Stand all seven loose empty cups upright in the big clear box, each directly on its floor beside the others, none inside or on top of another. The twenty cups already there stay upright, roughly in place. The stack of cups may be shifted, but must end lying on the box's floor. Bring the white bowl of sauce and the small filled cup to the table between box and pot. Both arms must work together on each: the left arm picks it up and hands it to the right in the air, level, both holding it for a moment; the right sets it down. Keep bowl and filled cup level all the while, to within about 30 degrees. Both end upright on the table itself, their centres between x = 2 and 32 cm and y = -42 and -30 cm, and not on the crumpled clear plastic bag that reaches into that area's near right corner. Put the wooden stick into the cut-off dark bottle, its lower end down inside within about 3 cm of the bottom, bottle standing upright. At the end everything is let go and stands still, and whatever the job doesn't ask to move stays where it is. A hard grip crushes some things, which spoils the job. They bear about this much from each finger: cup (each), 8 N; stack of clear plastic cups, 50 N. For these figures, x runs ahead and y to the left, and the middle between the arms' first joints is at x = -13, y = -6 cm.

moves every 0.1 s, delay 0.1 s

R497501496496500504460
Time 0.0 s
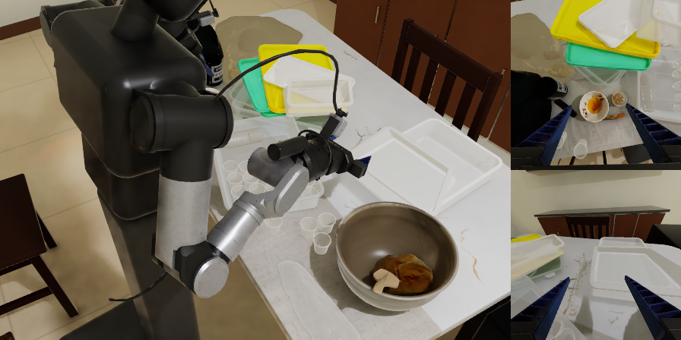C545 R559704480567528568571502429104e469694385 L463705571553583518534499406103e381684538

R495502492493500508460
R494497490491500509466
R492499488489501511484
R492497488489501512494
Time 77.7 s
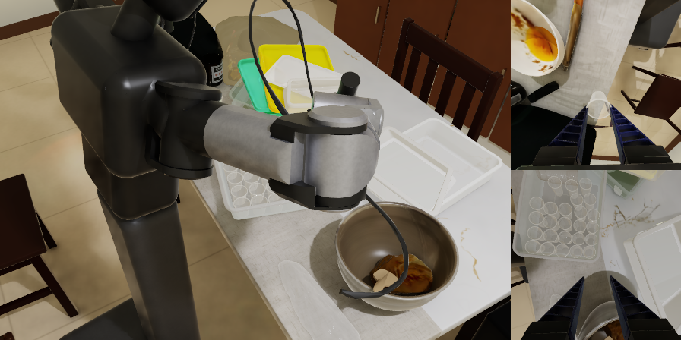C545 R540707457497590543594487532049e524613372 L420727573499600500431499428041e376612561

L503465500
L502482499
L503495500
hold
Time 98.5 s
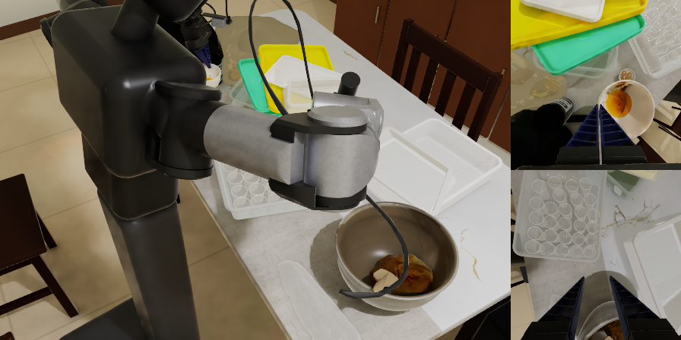C545 R540707457497590543594487532049e524613372 L463714585538590480476488404005e383635567

L505501493499501500496e503503501
L520504476497505500496e512513503
L540507453495510499496e527525504
L556505432494515498496e541531504
L563499419495520499496e555530502
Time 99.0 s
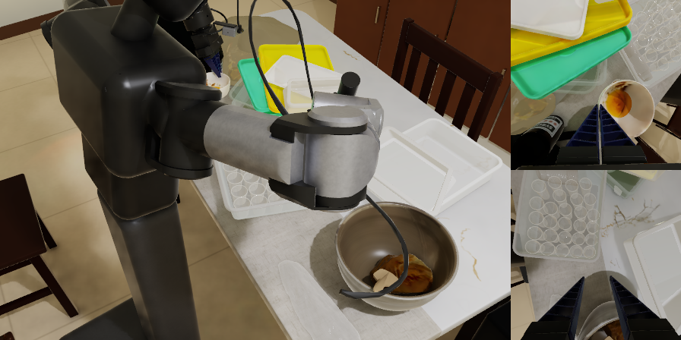C545 R540707457497590543594487532049e524613372 L474717571536589471467483407005e392642568

L563491413499522499496e565524497
L556485415503522498496e567516492
L545483423505521498496e562507488
L532485440506517498496e551501487
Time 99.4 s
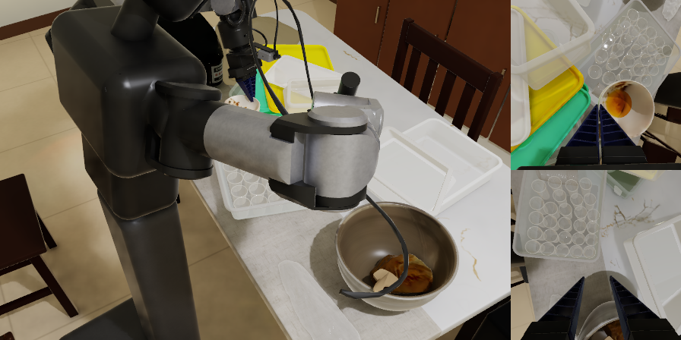C545 R540707457497590543594487532049e524613372 L498714537526589462441483421005e416652566

L518490464504511499496e531499491
L506495487502504500496e512499496
hold
hold
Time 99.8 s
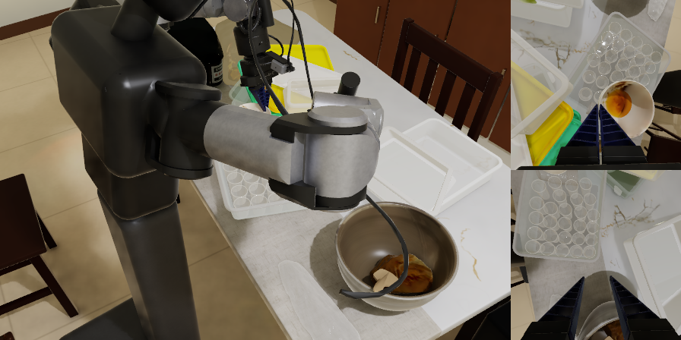C545 R540707457497590543594487532049e524613372 L505711524522590463431488429005e429652563

hold
hold
R489498509500500500479
R479497518499500500479
R472496524499499500488
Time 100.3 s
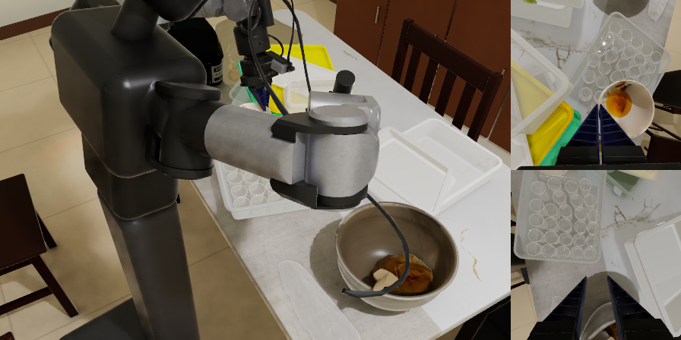C545 R537707459498590543595488530035e526614373 L505711524522590463431488429005e429652563

R473495524
R472495524
R472495524
R472496523499498499500
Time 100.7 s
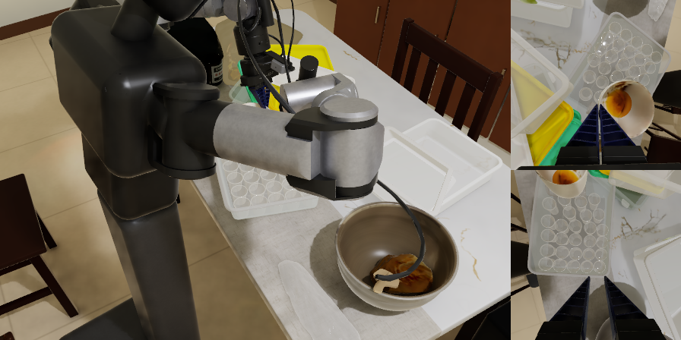C545 R526706469498591542595488530028e531617381 L505711524522590463431488429005e429652563

R473496523
R473495524
R473495523499499499500
R473495523e511515539
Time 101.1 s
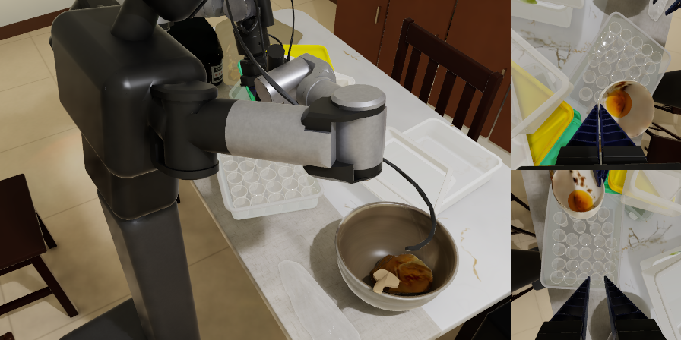C545 R515704478498591540595488530028e537620394 L505711524522590463431488429005e429652563

R473495524e509515540
R472496524
R473495524499500499500
R475495524
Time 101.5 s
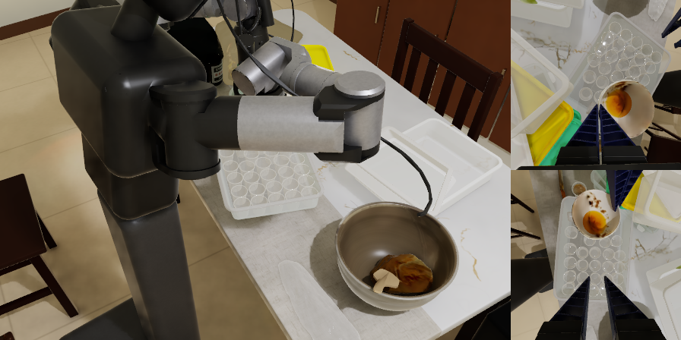C545 R503703487499592539594488531028e539625411 L505711524522590463431488429005e429652563

R475495524
R476496524
R476496525499500500500
R479499528e488509541
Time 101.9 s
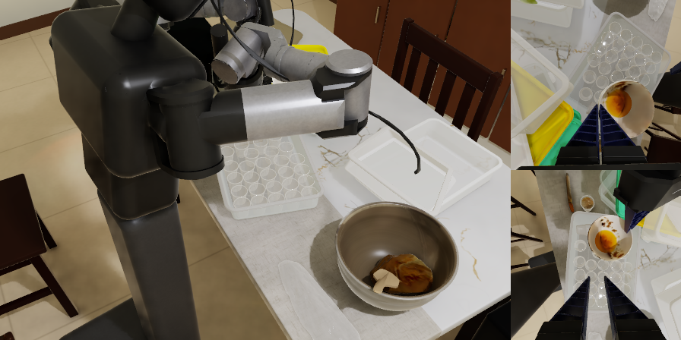C545 R492701497499592538594488531028e537626429 L505711524522590463431488429005e429652563

R482501530e487511537
R490501518
R495503516
R496506520
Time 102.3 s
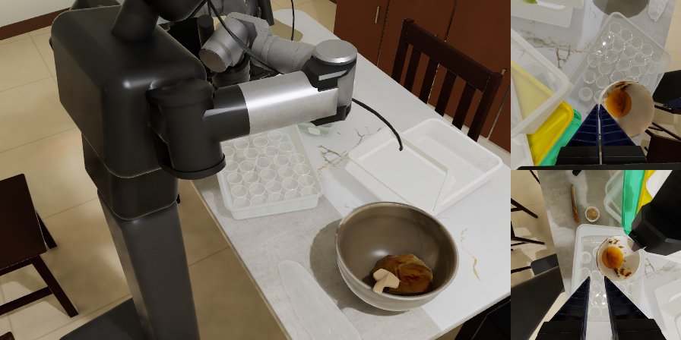C545 R485702506499593538594488531028e533629442 L505711524522590463431488429005e429652563

R496506518
R499508512
R500511508
R500511505
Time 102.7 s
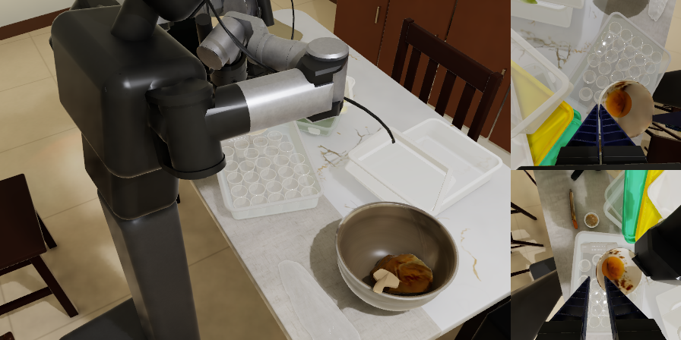C545 R484705512499593538594488531028e531631446 L505711524522590463431488429005e429652563

R499506502
R499505502
R500507503
R500508503
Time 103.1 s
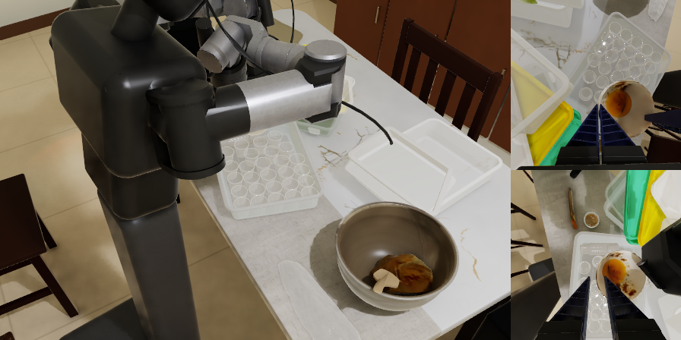C545 R484707514499593538594488531028e530633447 L505711524522590463431488429005e429652563

R500507503
R500507503
R500505502
R499503500500500500472
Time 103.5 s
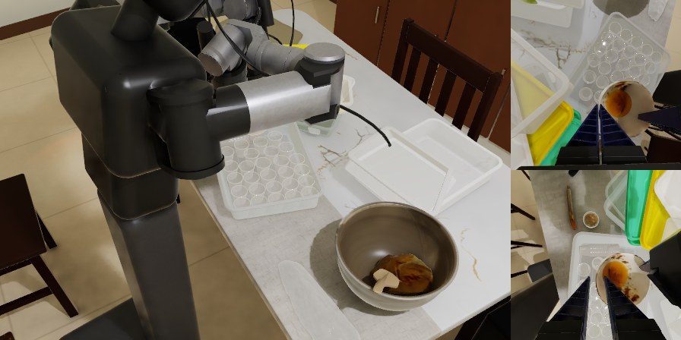C545 R484710515499593538594488530028e530634448 L505711524522590463431488429005e429652563

R499501500500499499472
R499501500500499500486
hold
hold
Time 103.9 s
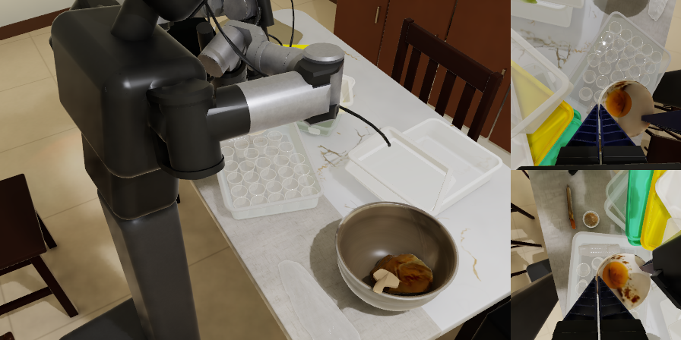C545 R484711515500593538594488531005e530635448 L505711524522590463431488429005e429652563

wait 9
L500500500500500499520
L500500500500500499520
L499501500500500500514
L498502501
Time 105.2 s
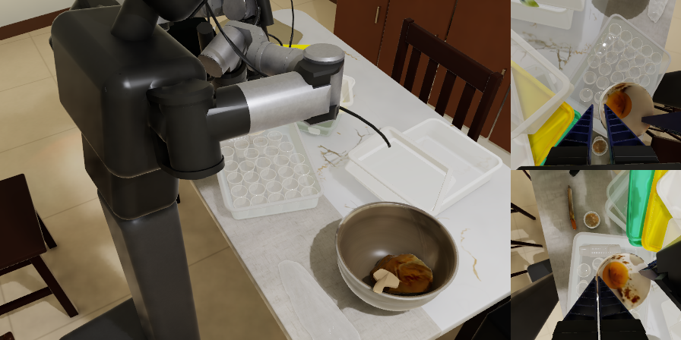C545 R484711515499592538594488531005e530635448 L506710524523590463431488429023e429652563

L499502501
hold
hold
L496489504500500500540
L494478509500500500540
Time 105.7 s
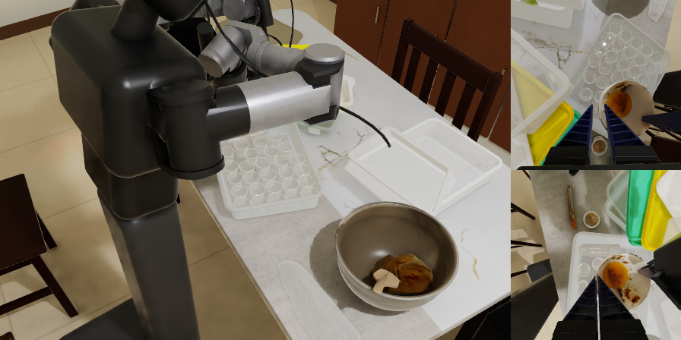C545 R484711515499593538594488531005e530635448 L505710524522590463431488429030e428651564

L496471511500500500529
L495472511500501500511
L498483507
L501494502
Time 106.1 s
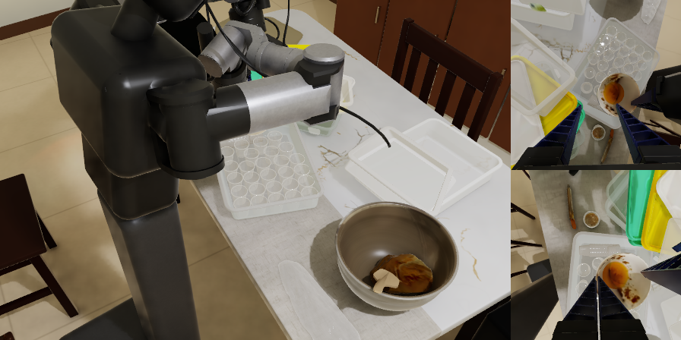C545 R484711515499593538594488531005e530635448 L502701528522590463431487429066e427647565

hold
hold
R509490488
R518481475
R523482473501502499496
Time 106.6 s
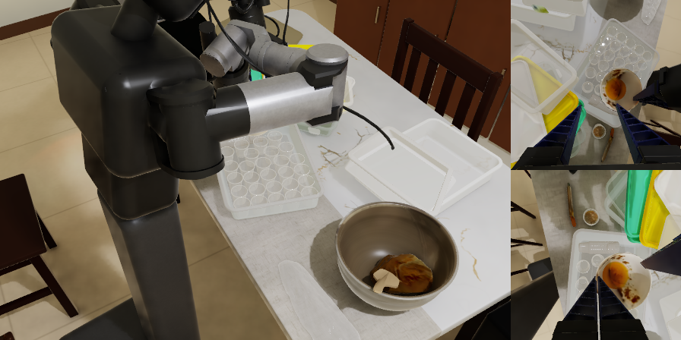C545 R486708511499593537594488531005e532633445 L502700529522590463431488429067e426646566

R522488475500504500496
R514494483
R516495485500503500496
R521495479501505500496
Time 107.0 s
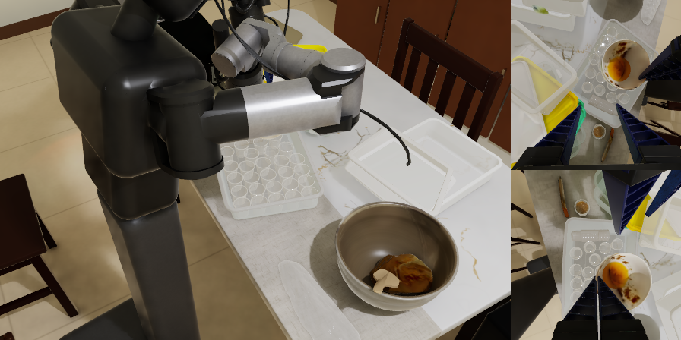C545 R495703502501593537595488527005e537629433 L502699529522590463431488429067e427646566

R515498486501504500496e505503478
R514498485500503500496e504504479
R521496480500504500496
R515497486500504500496
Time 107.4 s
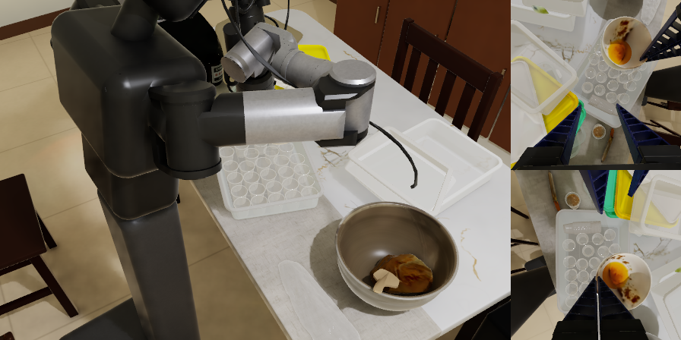C545 R503702495504593538597487522005e539629423 L502699529522590463431488429067e427646566

R514498486500504501496
R522497479500505501496
R516498485500504500496
R514498486500503500496
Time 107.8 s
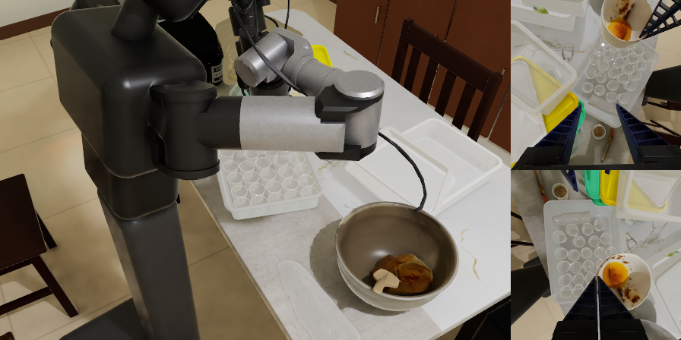C545 R510701488506593537598488516005e540626411 L502699529522590463431488429067e427646566

R522497480500505500496
R516498485500504500496
R514499486501504500496
R521499480501505500496
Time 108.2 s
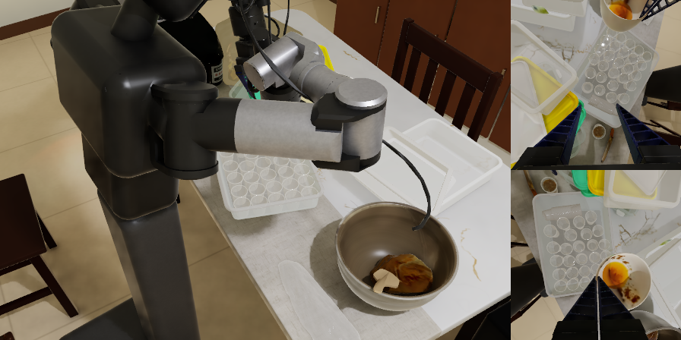C545 R517700482508593537599487510005e539624402 L502699529522590463431488429067e427646566

R516499485500504500496
R515499485500504500496
R522499479500505500496e491497472
R516500485500504500496e493500481
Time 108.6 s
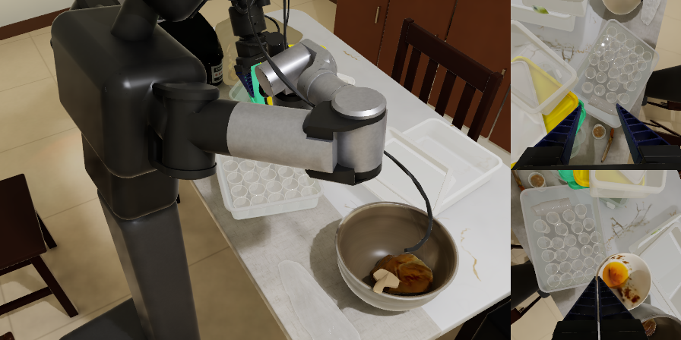C545 R525699474510593536599487505005e536621392 L502699529522590463431488429067e427646566

R516500486500504501496
R523499480500505500496
R518500485500505500496
R515506486500504500496
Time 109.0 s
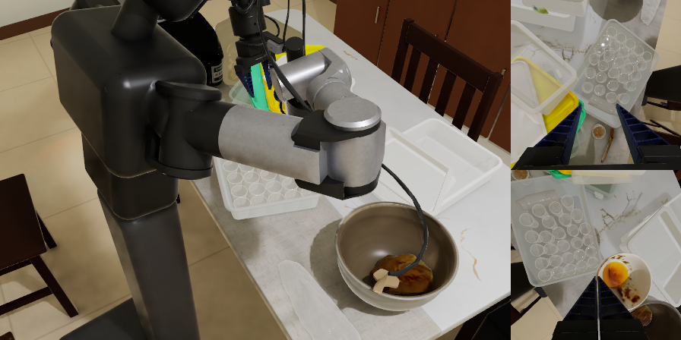C545 R533699467512593535599487499005e533620383 L502699529522590463431488429067e427646566

R521511481500506500496
R520522480500505500496
R514530485
R506520490
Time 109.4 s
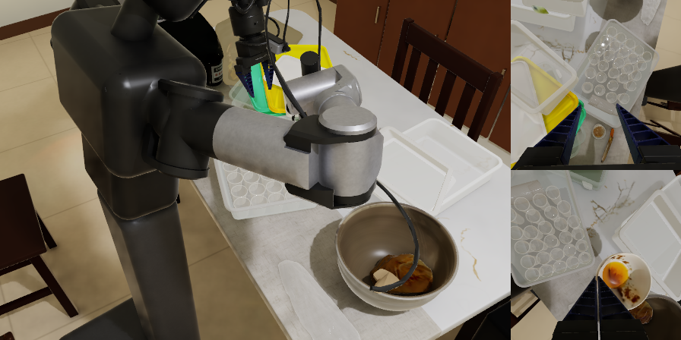C545 R539704462514592536599487494005e530619378 L502699529522590463431488429067e427646566

R504521494
R505529496
R501523494
R502523495
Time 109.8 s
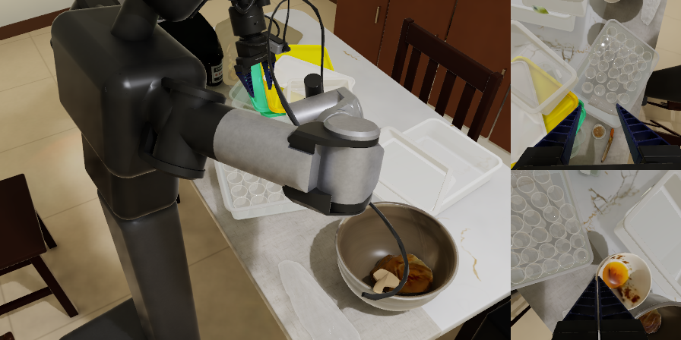C545 R541715459514593535599487494005e530623377 L502699529522590463431488429067e427646566

R504530496
R501523494
R502522496e500516500
R504530497e501522501
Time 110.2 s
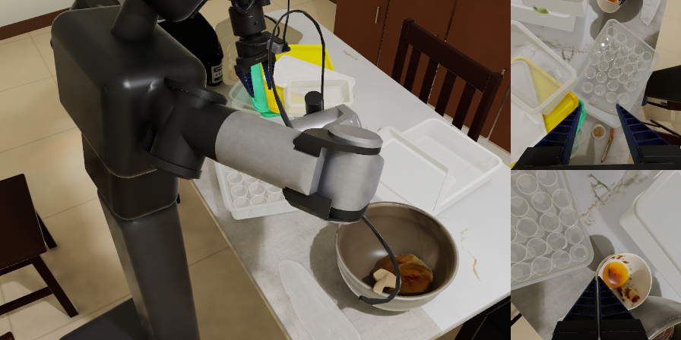C545 R542725458514593535599487494005e531628378 L502699529522590463431488429067e427646566

R501532496
R501527497
R500518498
R500511498
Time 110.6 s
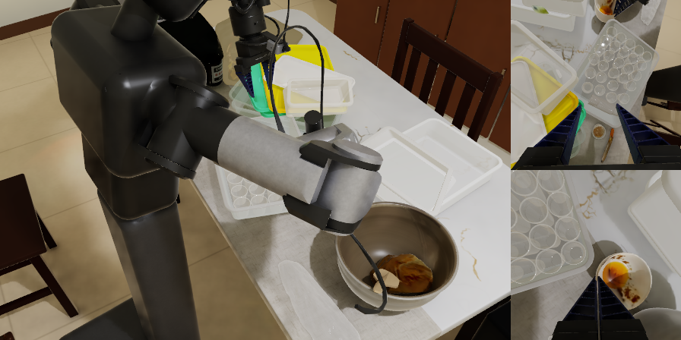C545 R543735458514592535599487494005e531635379 L502699529522590463431488429067e427646566

R501505499500500500521
R501502499500500500521
R501501498500501500515
R501501498
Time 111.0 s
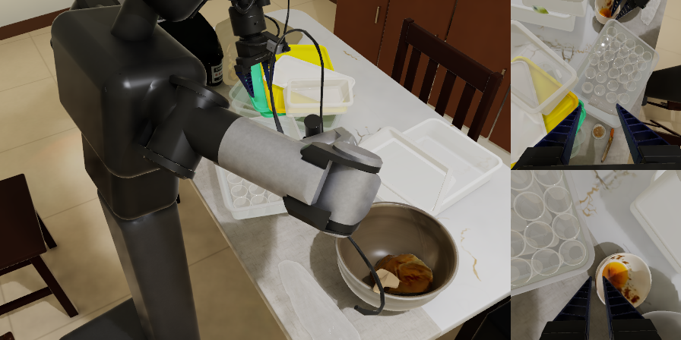C545 R543737457514592535599488494023e531637379 L502699529522590463431488429067e427646566

hold
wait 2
R500489500
R500478500
R500465503500499500540
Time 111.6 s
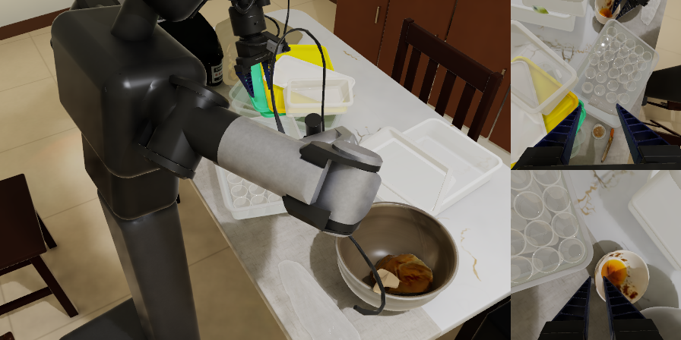C545 R543735456514593535599488492024e531635378 L502699529522590463431488429067e427646566

R500459502500499500540
R501463503501499499528
R500470502501499499510
R499484502
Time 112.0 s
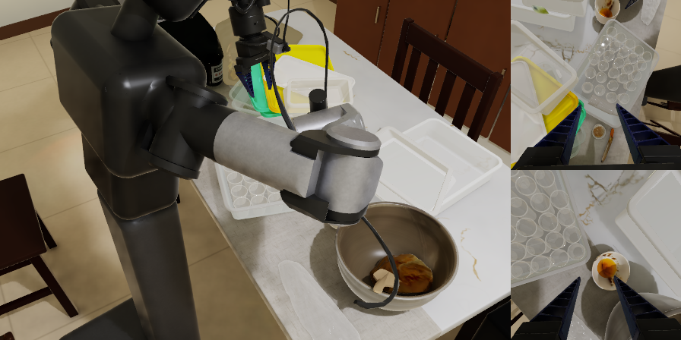C545 R543720456514593535599488493065e530626376 L502699529522590463431488429067e427646566

R499495502
R498499501
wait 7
L496507508500495500500e490501503
L485524526501484501500e469503508
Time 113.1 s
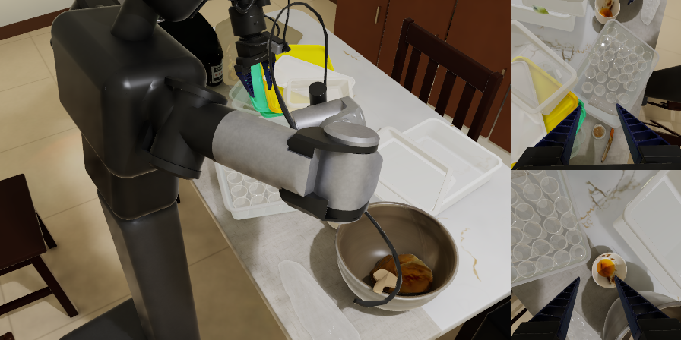C545 R543718457514592535599487493066e529624376 L502699529522590463431488429067e427646566

L467542545503474503500e445501511
L449551549504470504500e432495508
L439548541504471504500e432488503
L440537526502478505500e445484499
